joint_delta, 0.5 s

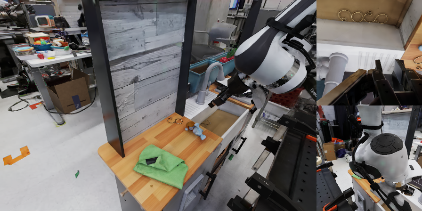R joints -51 61 33 -118 20 200 -69, 603 -183 89, 51 6 -86, -16 99 -2, 27. Camera 366 390 449, 59 -58 -56, -68 -73 4

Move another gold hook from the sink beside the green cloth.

R722609233808567288618499
